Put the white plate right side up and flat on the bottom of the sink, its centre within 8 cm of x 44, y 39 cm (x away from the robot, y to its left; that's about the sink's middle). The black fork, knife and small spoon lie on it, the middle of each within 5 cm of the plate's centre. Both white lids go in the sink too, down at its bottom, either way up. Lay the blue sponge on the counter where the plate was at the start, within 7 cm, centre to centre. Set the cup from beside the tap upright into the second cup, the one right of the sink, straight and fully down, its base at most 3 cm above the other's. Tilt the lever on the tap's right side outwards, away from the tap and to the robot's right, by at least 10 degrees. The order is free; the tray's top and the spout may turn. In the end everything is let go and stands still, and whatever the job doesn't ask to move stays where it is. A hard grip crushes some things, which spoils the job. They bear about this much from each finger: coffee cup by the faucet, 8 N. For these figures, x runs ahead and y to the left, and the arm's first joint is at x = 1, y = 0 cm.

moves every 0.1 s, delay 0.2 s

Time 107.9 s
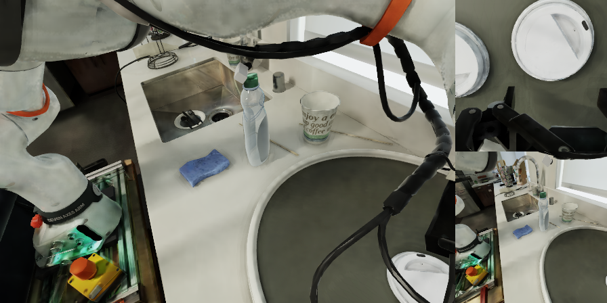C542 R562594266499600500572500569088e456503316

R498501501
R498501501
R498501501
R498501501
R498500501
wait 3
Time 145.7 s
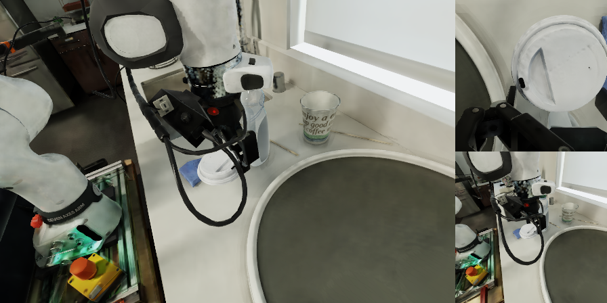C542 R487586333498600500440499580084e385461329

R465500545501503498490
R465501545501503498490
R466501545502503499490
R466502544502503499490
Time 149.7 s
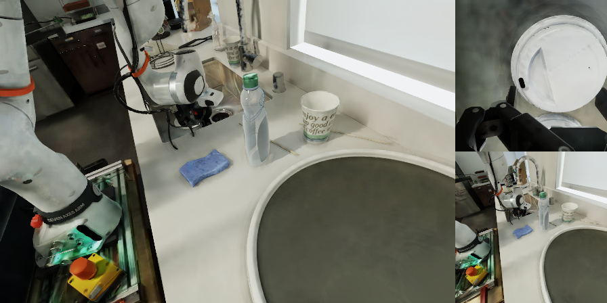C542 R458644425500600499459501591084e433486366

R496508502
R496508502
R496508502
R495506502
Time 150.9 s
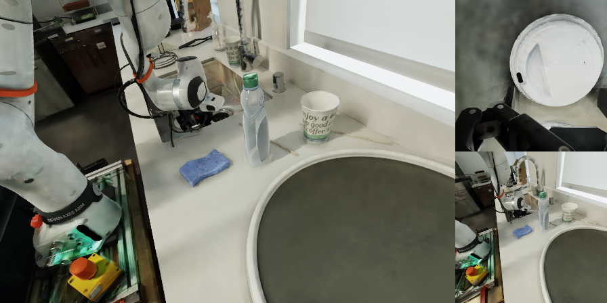C542 R458649426500600500459500591088e434489369

R496499497
R497499497
R499498498
R500498499
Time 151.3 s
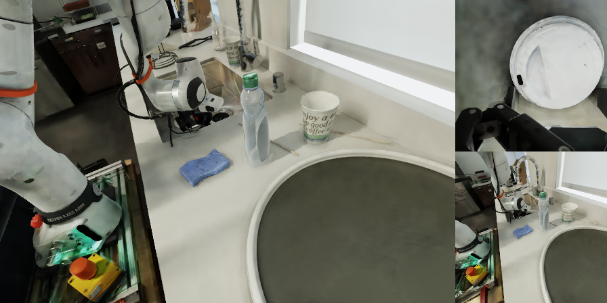C542 R457649426499600500459499591088e434489369

R501497499
R501497499
R501497499
R501497499
R500498499
hold
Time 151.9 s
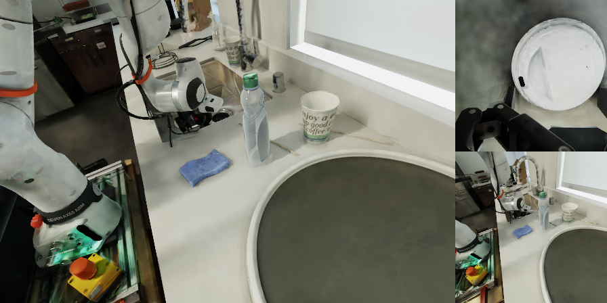C542 R457649425499600501459499591088e434489369

hold
hold
hold
hold
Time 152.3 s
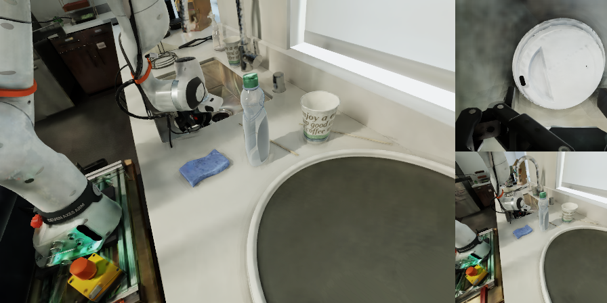C542 R457648425500600501459499591088e433488368

R504495502
R508489503
R506476505499498499460
R503465506498497500460
R492462513494490498460
R482464519491483497460
R475468525489477496460
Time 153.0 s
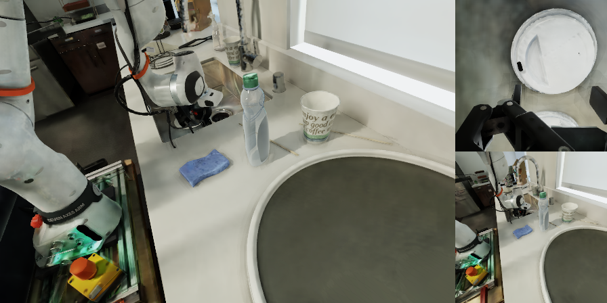C542 R459643427502600500458500591070e431486367

R473472530488474495470
R477474534488473493480
R482475536488473492490
R486476538489473492500
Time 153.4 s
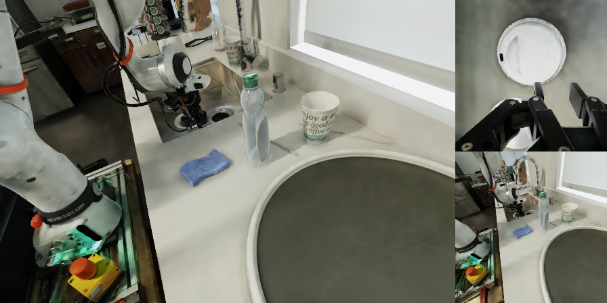C542 R451633434508599492442511581030e423480367

R489476540489473491500
R492476542490473491500
R493476543490473490500
R495477545491473490500
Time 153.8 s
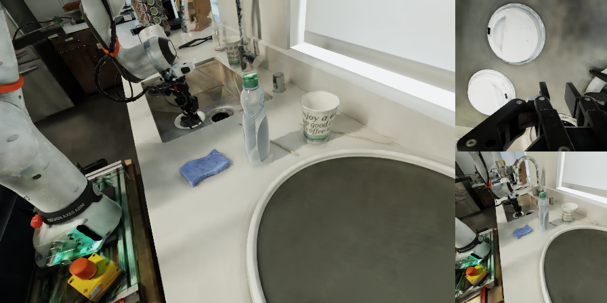C542 R444625445522597486424526559025e416479372

R496478546491473490500
R498479547492474490500
R500480548492474489500
R502482549493477491500
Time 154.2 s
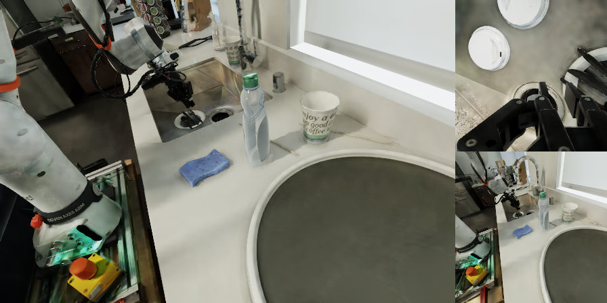C542 R442617456536593488416537539025e411479375

R503483549493479492500
R505483549494486495500
R507483549495491498500
R508483550496495500500
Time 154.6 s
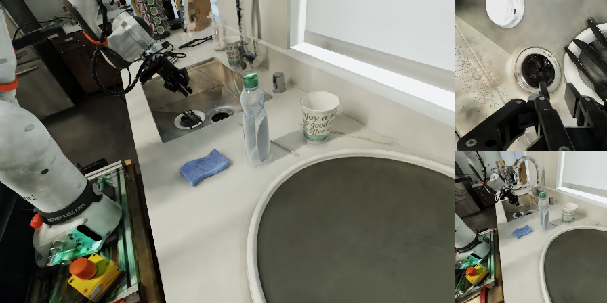C542 R441609468548588493415548519025e408480377

R509484550496497501500
R509485549496498502500
R508485548496499503500
R509485547496499504500
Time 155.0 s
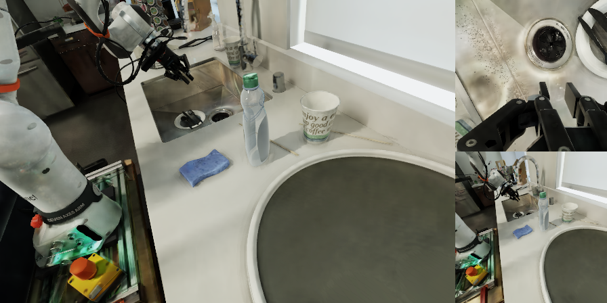C542 R444600482552585496416552514025e408483381

R510484546496499504500
R512483544496499505500
R514483543496500505500
R516482540496500505500
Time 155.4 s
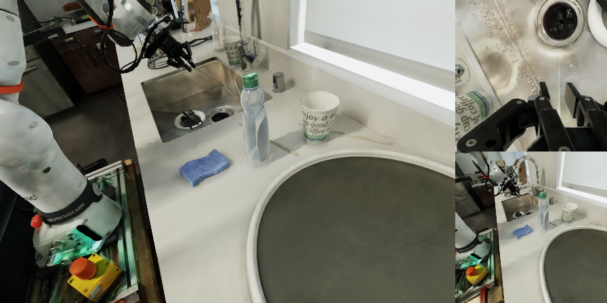C542 R447592492553585496416553514025e408487385

R518482539496500505500
R520482536496499505500
R523483534496499505500
R527484530496499505500
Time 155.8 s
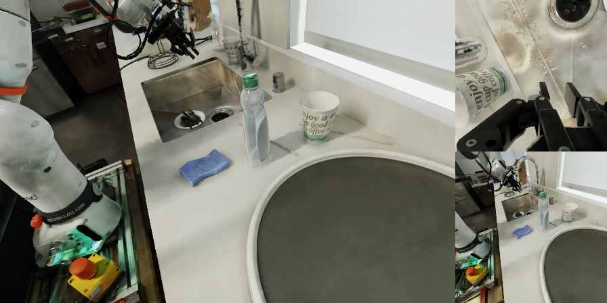C542 R453583501553584496417553514025e409492390

R531486527496499505500
R535489522497499505500
R539492518497499505500
R539498512497499506500
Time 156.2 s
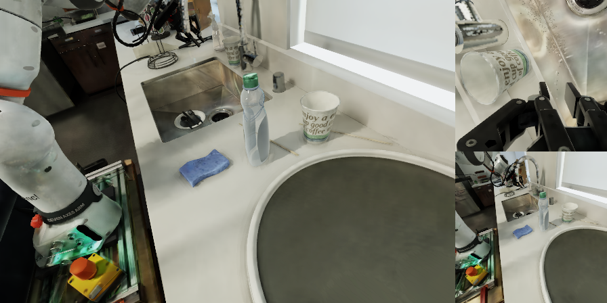C542 R461574508554584495417554514025e410498394

R536503507497499506500
R531507504497499506500
R520510503498499506500
R516512502498499506500
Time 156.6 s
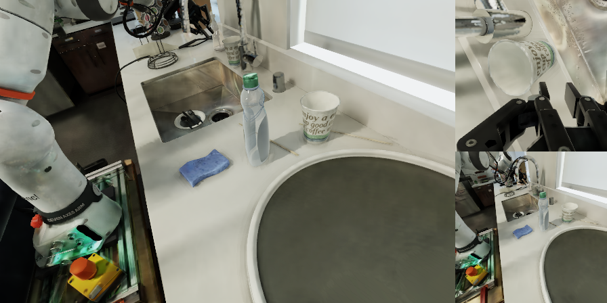C542 R473569511554584494417554514025e413504397

R514512500498499505500
R514512499498499505500
R513512498497499505500
R512512498498499505500
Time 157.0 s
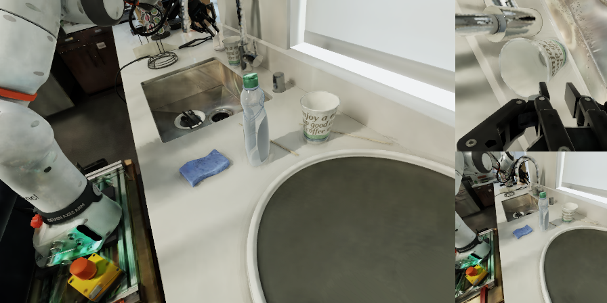C542 R478569511553584494417554514025e414506398

R511512499498498506500
R511513499498498506500
R511513499498498506500
R509513500498498505500
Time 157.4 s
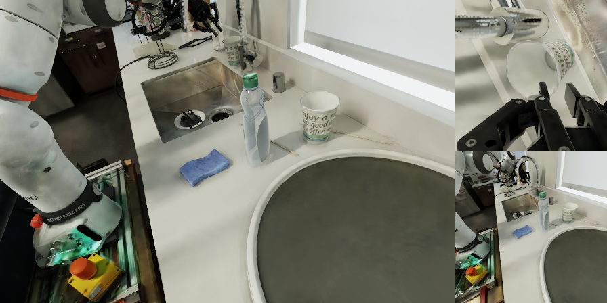C542 R481569510553584494417554514025e415507398

R505513501498498505500
R503513502498498505500
R502512502499498505500
R502512502499498505500
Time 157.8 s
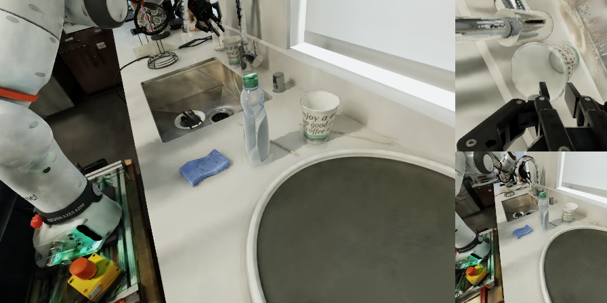C542 R483569509553584493417554514025e416508398

R501512502499498505500
R502510502499499504500
R503506502499499503500
R502502502
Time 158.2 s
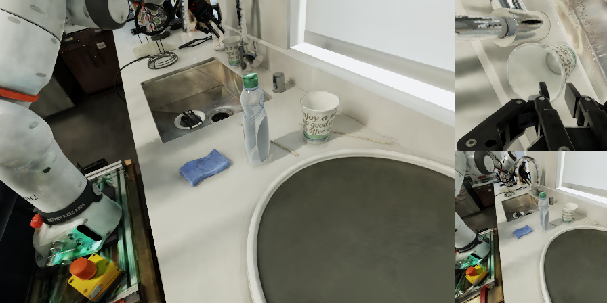C542 R483571509551586493415551512025e416509398

hold
R499497500
R497497500
R497498500
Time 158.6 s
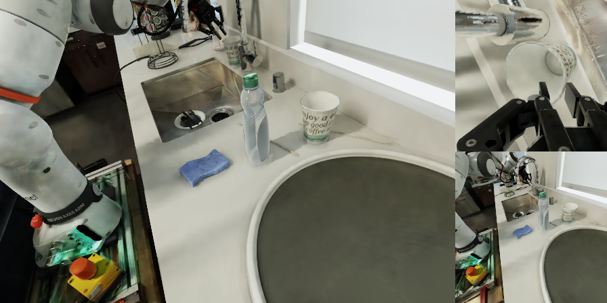C542 R485572510550587493414550511025e417512399

R497499500
hold
hold
hold
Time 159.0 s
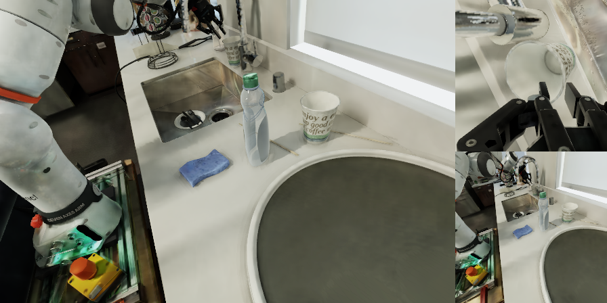C542 R484572510549587493414550511025e417512399

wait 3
R500507497500503499500
R499513496500505499500
R500520496501505499500
R501525497501504499500
R500523497501503499500
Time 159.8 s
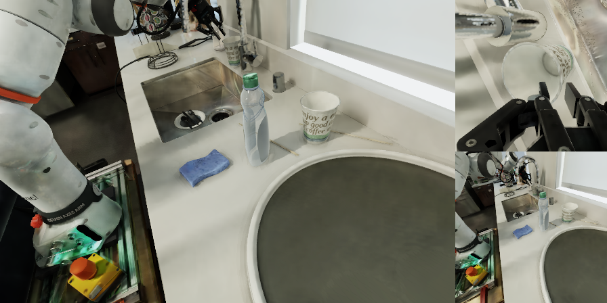C542 R483573510549587492414549512025e417512400

R498519498
R494513498502501498500
R490508496503501498500
R488504494503501498500
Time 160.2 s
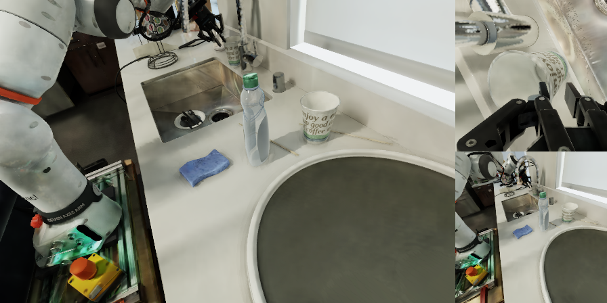C542 R483580508548587490414549513025e417514400

R486501491502501498500
R490497491
R494496492
R497497494
